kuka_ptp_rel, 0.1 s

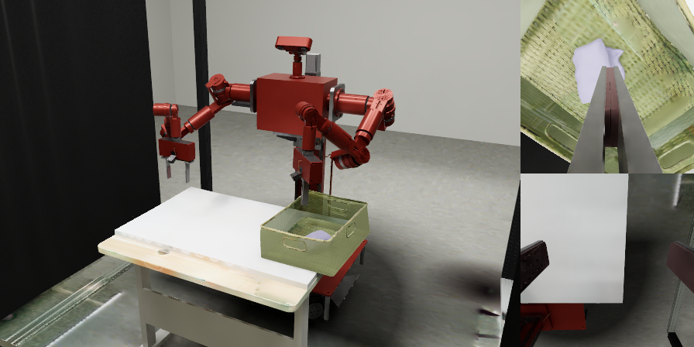R joints 140 -58 -101 -101 50 141 25, 321 -416 96, 0 -1 -100, -1 -100 1, 94. L joints -147 -94 126 -82 -36 126 -2, 484 251 182, 1 -4 -100, -73 -69 2, 0. Camera 1910 840 843, -83 -44 -34, -47 88 0

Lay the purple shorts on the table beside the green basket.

L: PTP_REL {A1 1.51, A2 0.99, A3 -0.37, A4 -2.91, A5 0.11, A6 -0.26, A7 -0.24}
L: GRIP(18.0)
